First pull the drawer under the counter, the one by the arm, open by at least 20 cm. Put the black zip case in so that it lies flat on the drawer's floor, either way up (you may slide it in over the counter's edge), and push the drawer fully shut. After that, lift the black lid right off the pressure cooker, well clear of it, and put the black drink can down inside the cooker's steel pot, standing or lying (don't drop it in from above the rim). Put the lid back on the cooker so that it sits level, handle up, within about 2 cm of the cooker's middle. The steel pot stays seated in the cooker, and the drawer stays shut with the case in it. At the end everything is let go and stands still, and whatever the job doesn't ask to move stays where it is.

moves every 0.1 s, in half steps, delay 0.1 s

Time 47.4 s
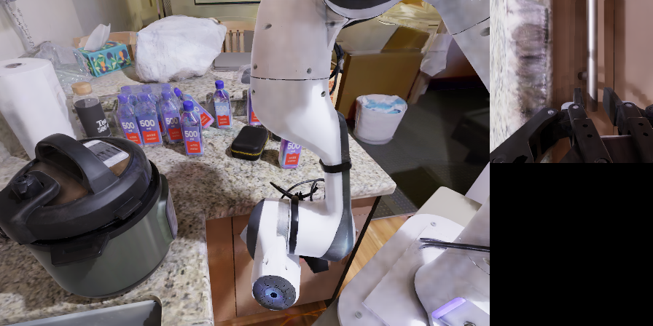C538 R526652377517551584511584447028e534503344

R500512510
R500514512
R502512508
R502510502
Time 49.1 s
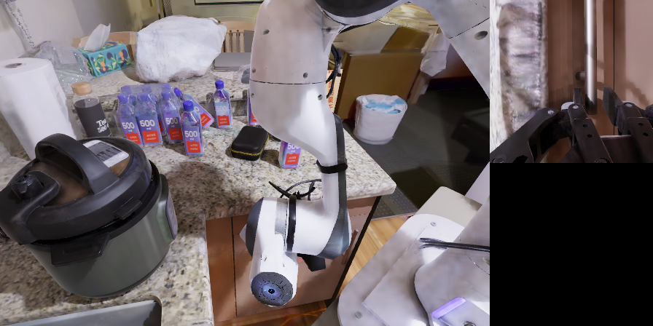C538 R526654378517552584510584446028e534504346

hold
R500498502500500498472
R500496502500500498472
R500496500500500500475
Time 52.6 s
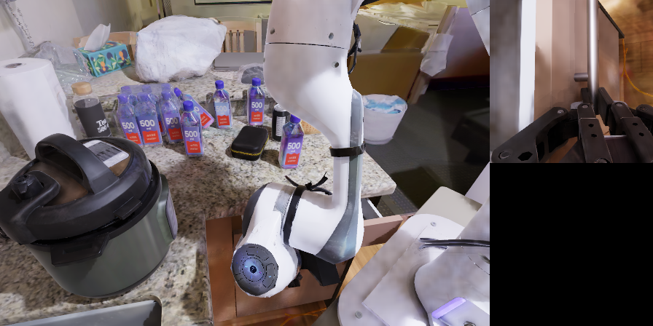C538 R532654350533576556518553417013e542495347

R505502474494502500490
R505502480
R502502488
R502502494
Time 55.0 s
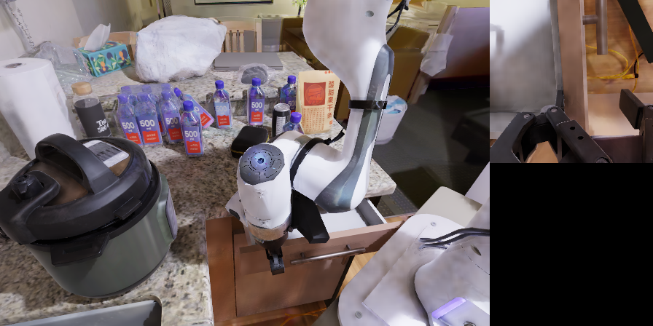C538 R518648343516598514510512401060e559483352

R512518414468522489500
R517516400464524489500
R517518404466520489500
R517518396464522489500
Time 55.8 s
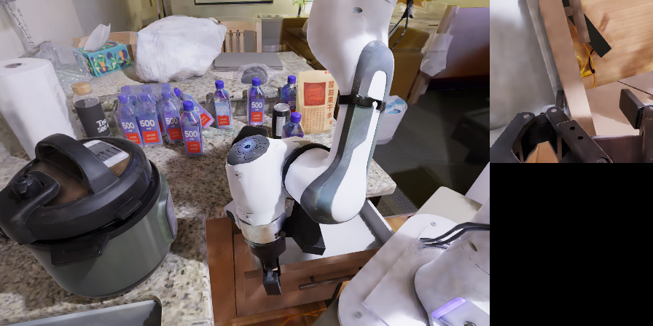C538 R518646326520597489492490401060e562485356

R500502512506496502500
R504502514506496500500
R508504514506496498500
R510504514506496496500
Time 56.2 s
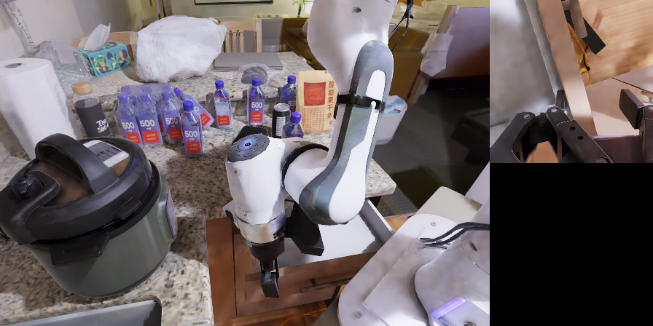C538 R517646326518598488492490401060e562485356

R510504514506496496500
R516498494498500494500
R521494475492502492500
R527490455484504490500
R532488437478508487500
R530490443482506487500
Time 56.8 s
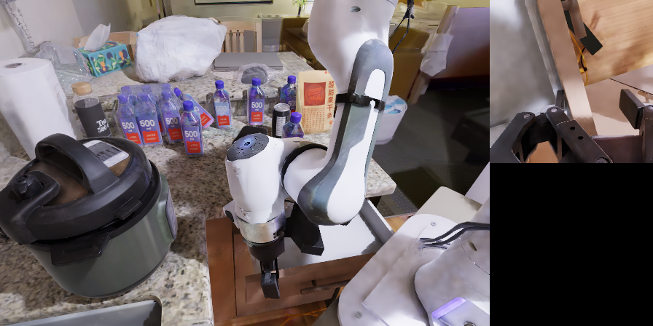C538 R517645324519597485491486401060e562485357

R532492439480508487500
R530494439480508487500
R530496441480508485500
R527498451484506488500
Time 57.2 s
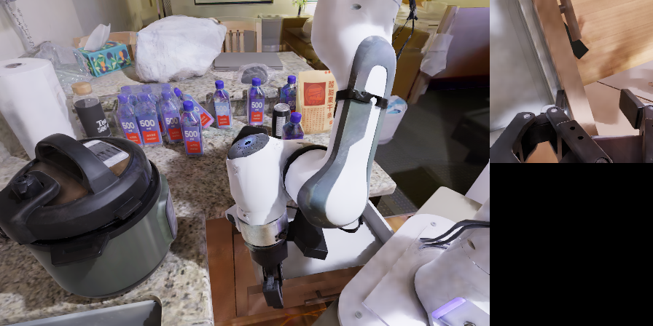C538 R519644318521595478488480403060e563486358

R527498453484504488500
R525498457484504488500
R525498459482504487500
R525498459482506487500
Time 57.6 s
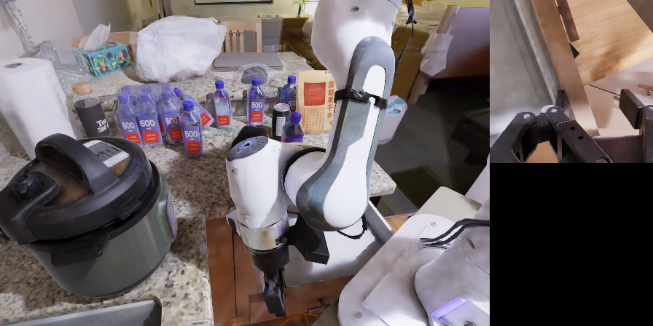C538 R520644314522594474486476404060e564487360

R525498459482506487500
R525498459482504487500
R525498461484504488500
R525498467486502490500
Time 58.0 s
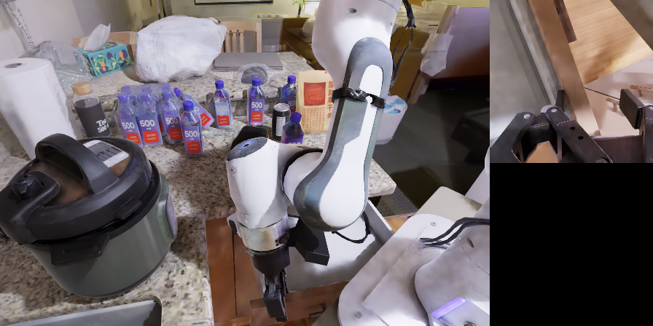C538 R520643311523593470484473405060e565488362

R523498471490502490500
R523498475490502490500
R521498477492502490500
R521498479492502490500
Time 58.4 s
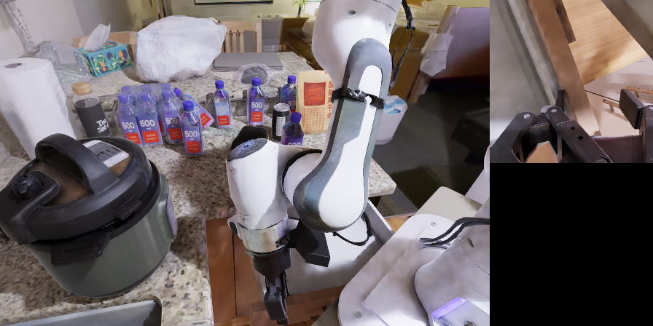C538 R520643311523592469484472405060e565489363

R521498479492502490500
R519500481492502492500
R516500484494500492500
R514500488494500494500
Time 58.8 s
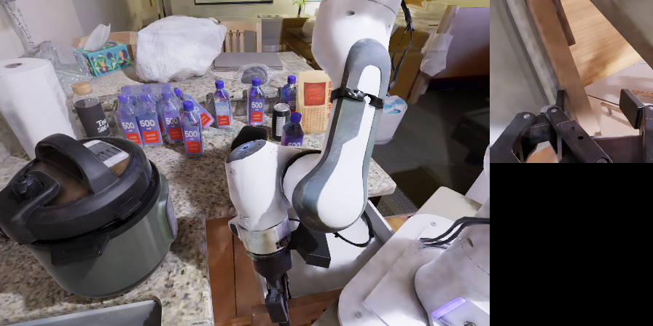C538 R522643309525591467483471406060e565490363

R510500492
R506500494
hold
hold
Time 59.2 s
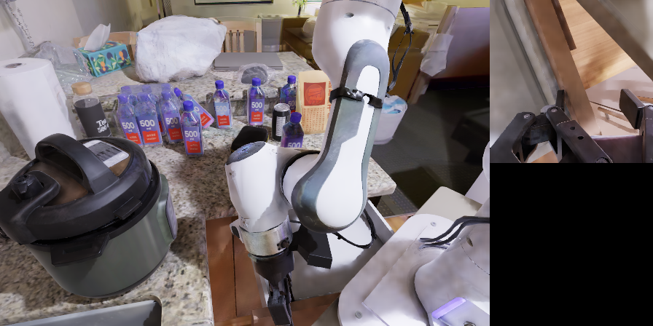C538 R523643308527590465482469407060e566491365

hold
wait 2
R493460526504506502500
R489418548508510504500
R484388580512516506500
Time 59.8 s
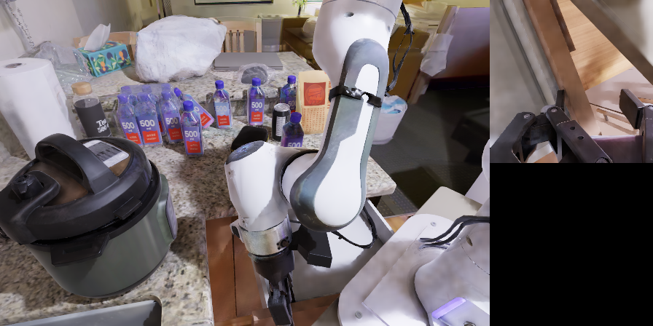C538 R522640307527589462479467408060e570488364

R485378614520518509500
R496402632526520507500
R502426630528520505500
R505446620528520505500
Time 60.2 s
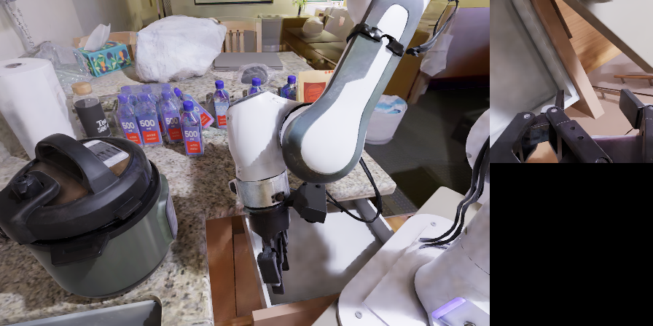C538 R519623321519591463470469410060e585479360

R501466588524514503500
R497470588524514503500
R493472592522514503500
R487466604524518505500
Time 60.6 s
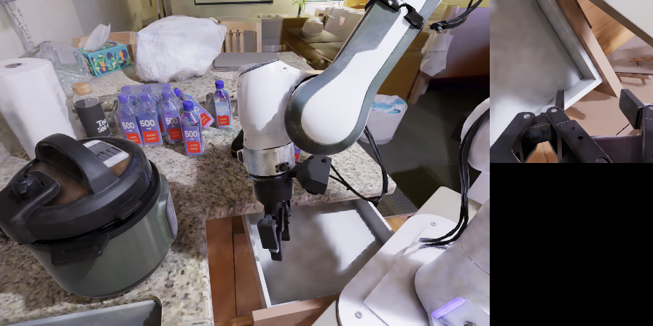C538 R519618331515593467463475411060e593473353

R489472592520514503500
R485468596522514503500
R483466600522516503500
R479460609524518505500
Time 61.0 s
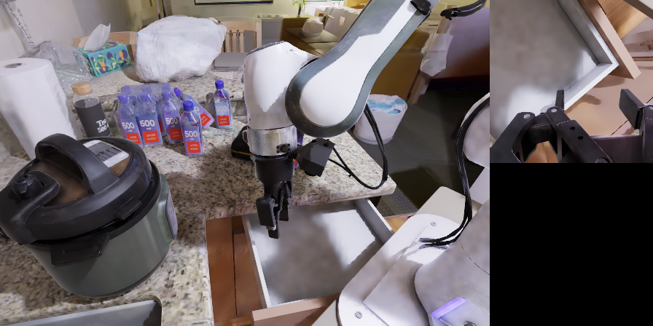C538 R518613341510595471456479413060e597470349

R481468595520516503500
R483466598520518503500
R481464599520520503500
R479458607522522503500
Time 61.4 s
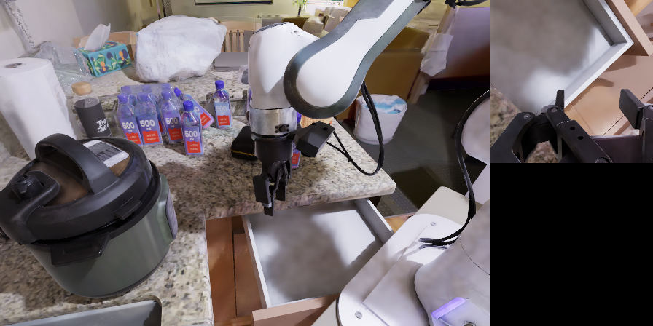C538 R516609352506597476450482415060e601469346

R481464591520518501500
R481464593520518501500
R479464599522520501500
R479460609524524501500
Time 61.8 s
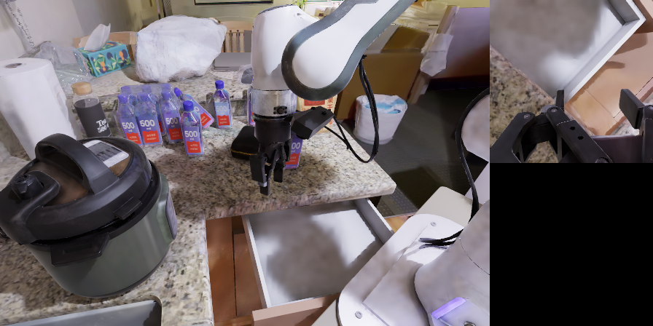C538 R515604363502598480443485419060e602468345

R481466595522520501500
R481466597522520501500
R481468603522522501500
R479466615522524501500
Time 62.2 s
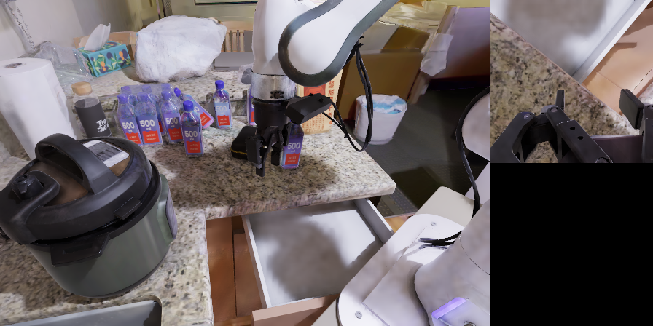C538 R513600373499599485436488424060e602467343

R483472600520520501500
R481474605522520501500
R477476607522522501500
R473476619524524503500
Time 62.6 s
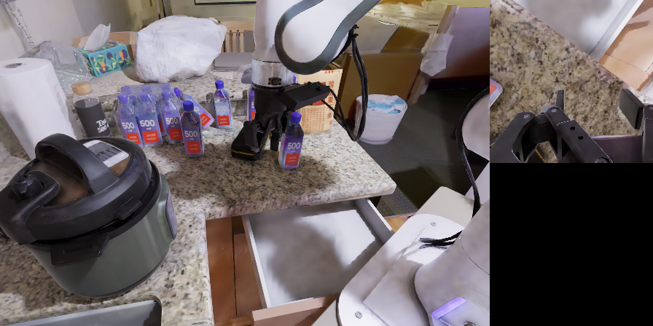C538 R512598384497599490430491430060e601467343

R473476601522520503500
R473476607524520503500
R473478611526522505500
R472478625528526505500
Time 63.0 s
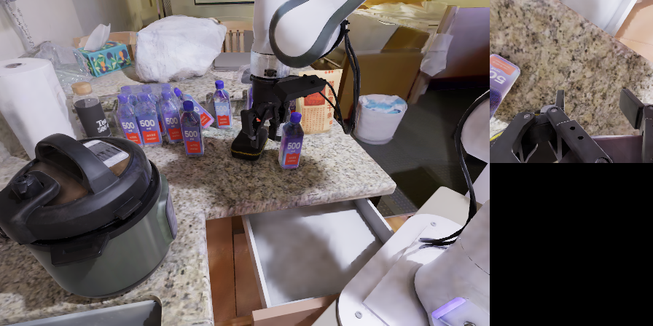C538 R510597395495600494423492436060e598468344

R477478607526520503500
R477478611526520503500
R475480613526520503500
R473482619526522505500
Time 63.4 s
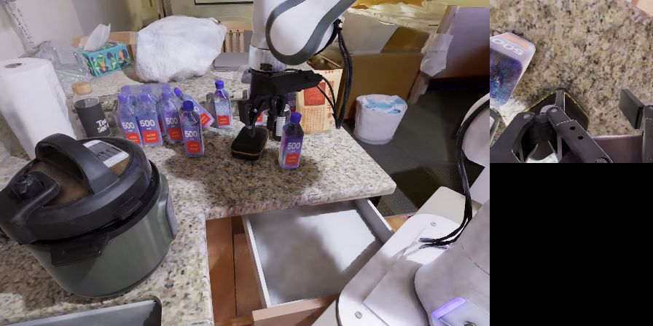C538 R510596408494600502417496444060e595469347

R473486603522518507500
R471488593520516507500
R472490585518514507500
R474488581518512507500
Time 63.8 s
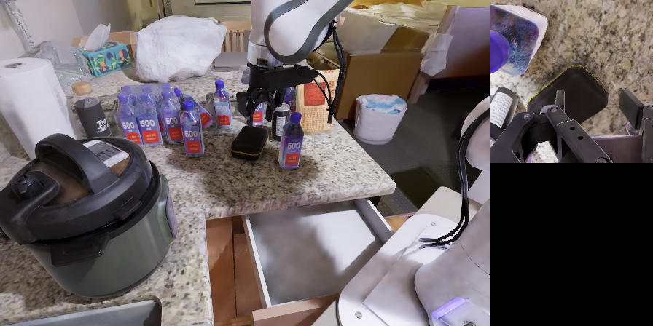C538 R509595418494600507413498451060e594471351

R474488575518510507500
R476486567518508507500
R476486561516508504500
R476486555516506504500
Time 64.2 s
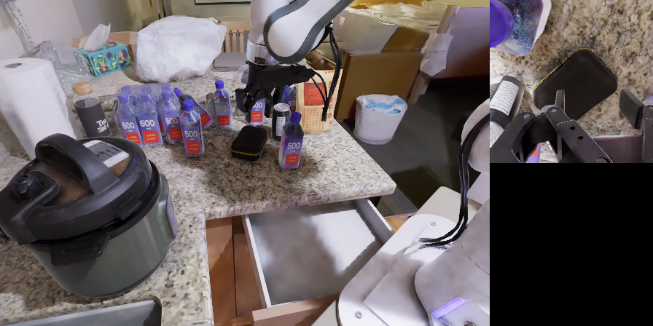C538 R508596424493599510411498455060e593473354

R478486553516506504500
R481486551516506504500
R480486553516506504500
R481486547514504502500
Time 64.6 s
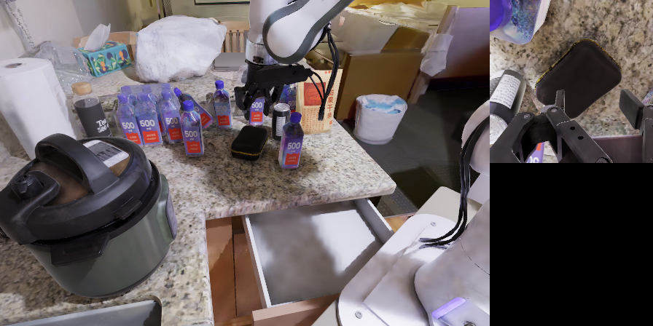C538 R507596427493599512410498457060e593474355

R481486541514502502500
R483486536514502502500
R485486534512502502500
R485484532512502502500
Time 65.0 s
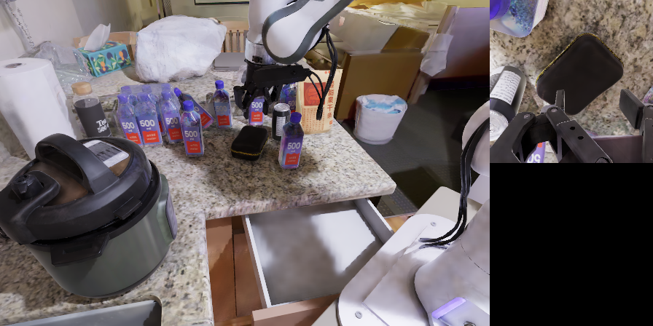C538 R506596428492599512409498458060e592475356

R485484532512502502500
R487486528512502502500
R491492518508500502500
R496496508
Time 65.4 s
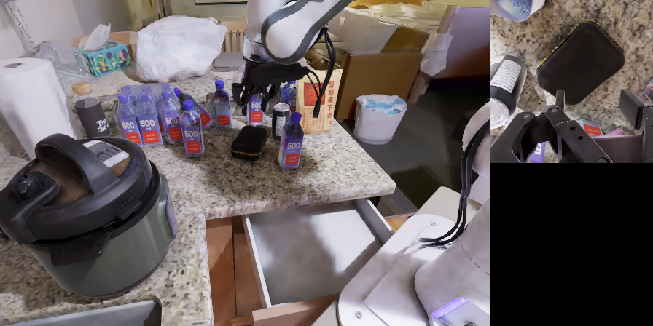C538 R505594432491598517409499458060e592475356

hold
hold
hold
hold
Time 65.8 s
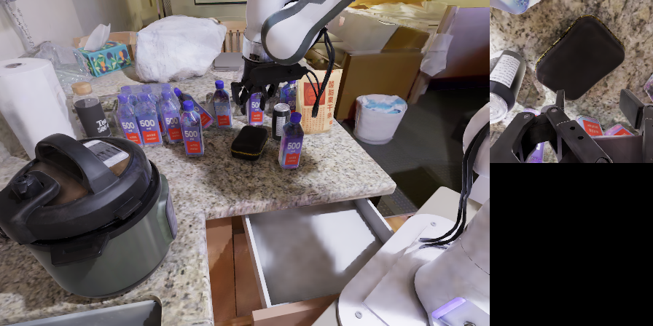C538 R504594432491598518409499458060e591475356

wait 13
R495518520500496496525
R489538542500490492525
R480558561500486488523
R474556555496488492513
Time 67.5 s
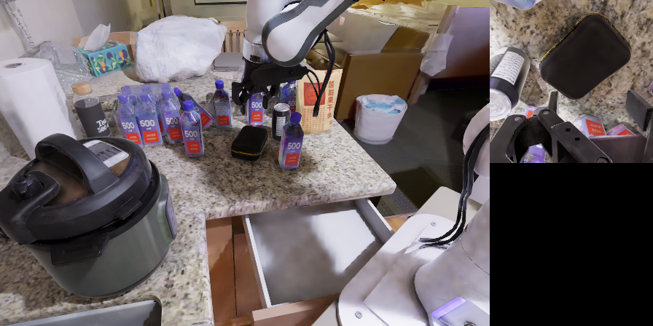C538 R505596436494598520411503455081e590477358

R466568561494488492500
R464576567494486490500
R464584577494484488500
R468572563494486490500
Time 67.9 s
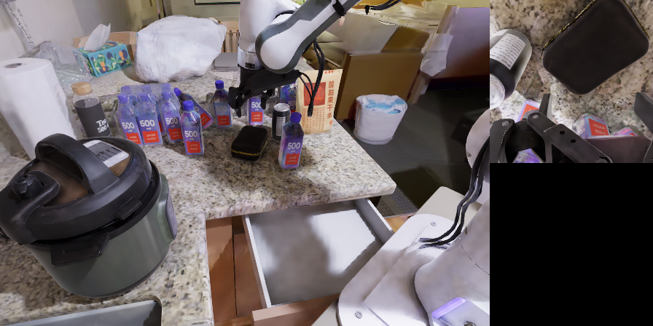C538 R502603443497598520413507451085e587483365

R470582557494488492500
R474592555494490492500
R481578543494492492500
R483582532494494494500
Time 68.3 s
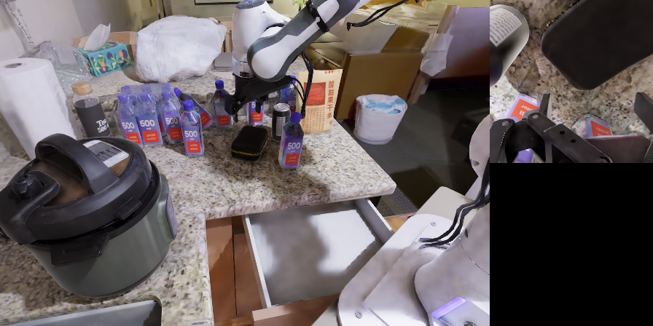C538 R499611450498598520416509447085e583492372

R485584522494496494500
R490588516496496494500
R492594514496498496500
R498580496496500496500
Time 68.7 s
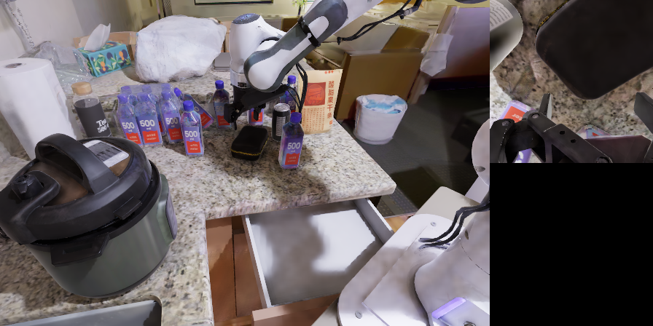C538 R499620451500598519417511445085e581498376

R505566478494500494500
R509548450492502488500
R512534426491504480500
R517526404489506476500
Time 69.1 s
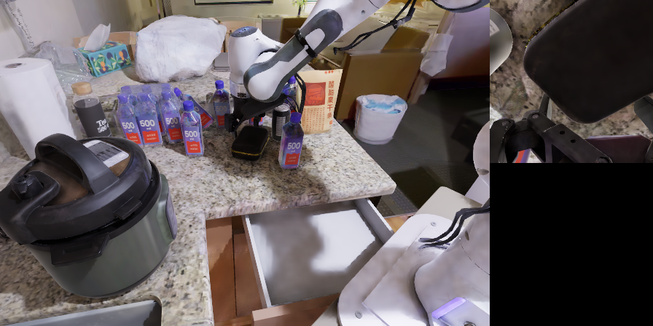C538 R499626448503599516418511444086e578500377

R521520389489508472500
R521514407491506478500
R525510403492508484500
R529508401492508490500
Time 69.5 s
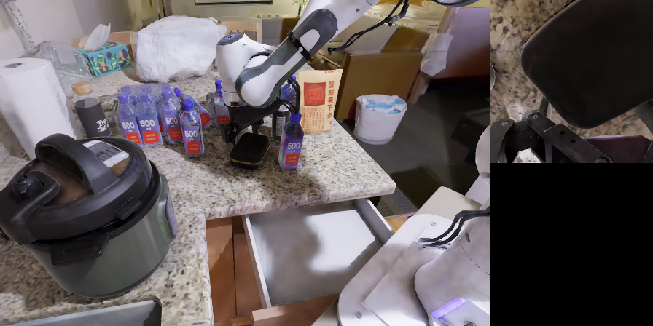C538 R499627436512598514418517445086e576497374

R530508415492508492500
R527506405494508496500
R521506397494508498500
R515506408494506500500
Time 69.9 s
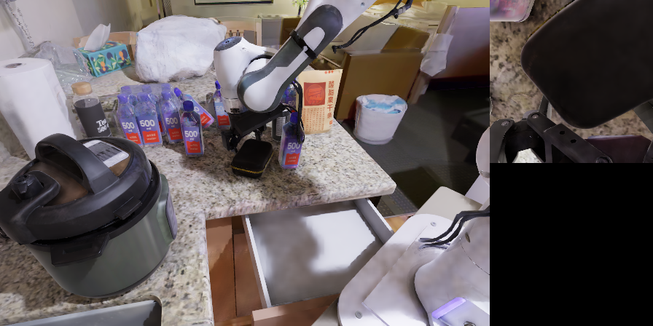C538 R502628426514598513417519447086e575493371

R515506400496504500500
R513504396498500502500
R510504414
R516502418
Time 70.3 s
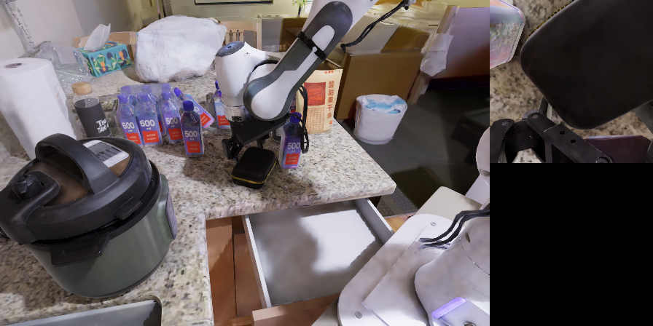C538 R503628414513598512417517447086e576488367

R522502423502500500500
R532502425502504502500
R542502425504508502500
R556502432502514502500
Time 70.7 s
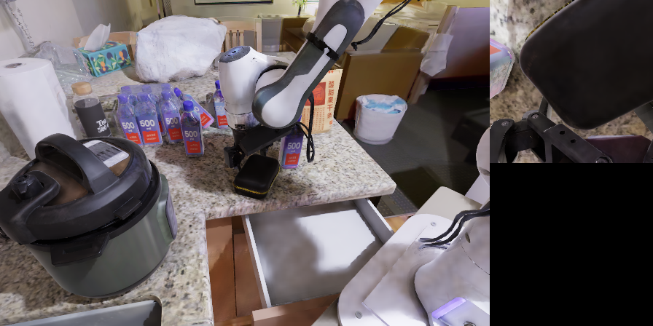C538 R505628404512599512416517448086e576483362

R566502440500518502500
R574500448496522504500
R575500452492524508500
R565500458490524508500
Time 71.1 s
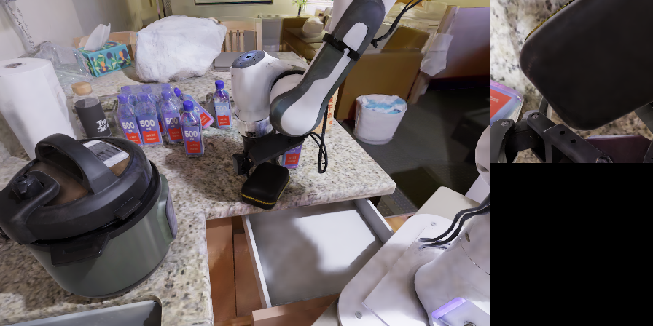C538 R514628397511599511411515456086e579479358

R555500462490522508500
R543498465490518506500
R533498465492516506500
R527496465492514506500
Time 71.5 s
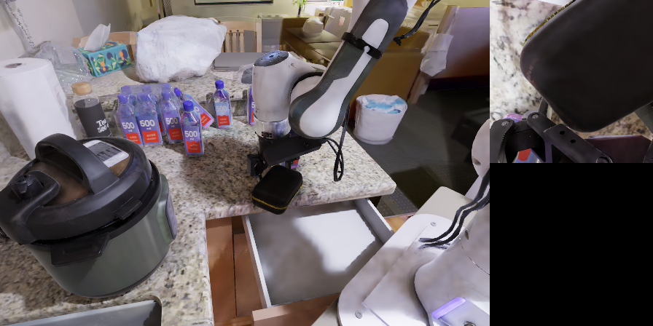C538 R522629394508599507407510464086e582476355

R523496463492512506500
R519496461494508504500
R517496458494506502500
R518486446488508502500
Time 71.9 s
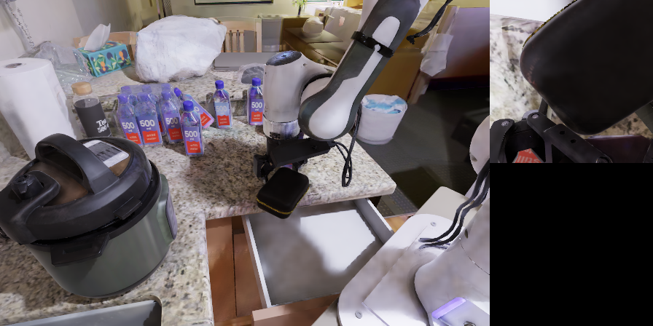C538 R525629390506600504406507468086e584474353

R516478438482512501500
R514472442480512503500
R515472450480510501500
R517474458482508499500
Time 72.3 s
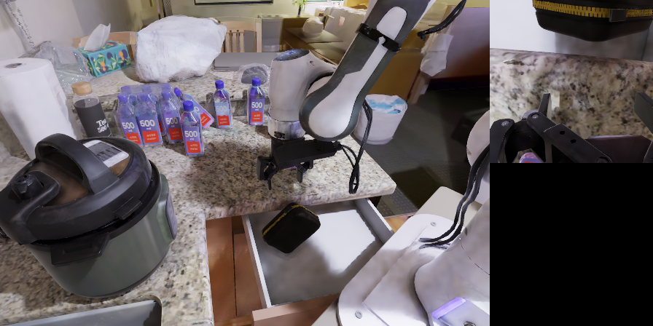C538 R527626383504600496403503475086e587471349

R515478462484506500500
R511482466486504500500
R507484470486502500500
R505484472488502500500
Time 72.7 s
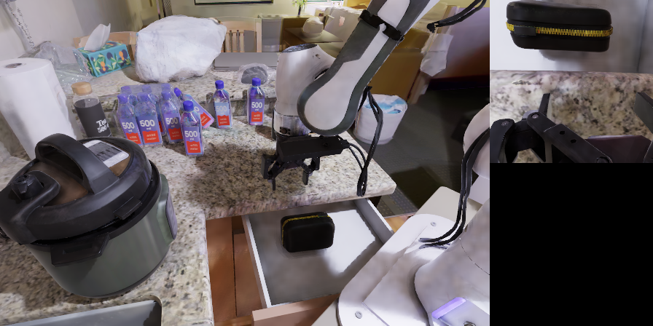C538 R529624378503599490402501479086e589469346

R503484474488500500500
R501484476488500500500
R501486480490500500500
R496488486492498500500
